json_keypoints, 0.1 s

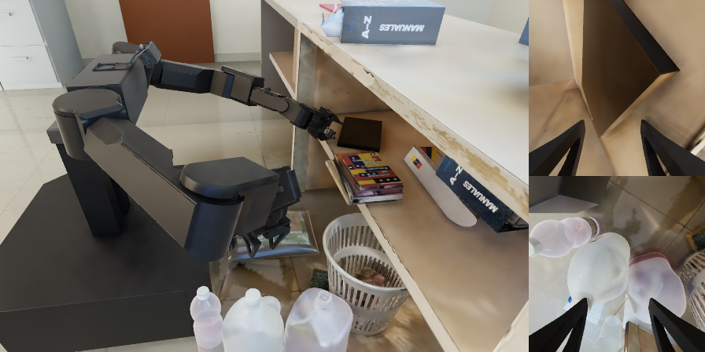R 328 -287 -33, -12 -7 -99, 88 46 -14, 60. L 669 188 34, 87 15 -47, -46 -7 -88, 54. Camera 252 -850 573, 12 82 -56, 99 -14 0
{"right": {"points": [342.3, -278.8, 86.2, 292.6, -305.5, -27.0, 362.9, -268.3, -38.2]}, "left": {"points": [564.5, 170.0, 90.1, 651.5, 185.5, 0.8, 686.1, 190.9, 66.3]}}

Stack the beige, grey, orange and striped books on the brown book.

{"right": {"points": [342.3, -278.7, 86.1, 292.4, -305.5, -27.1, 362.9, -268.2, -38.3]}, "left": {"points": [529.8, 156.1, 101.3, 617.8, 167.9, 12.3, 652.3, 172.8, 78.4]}}
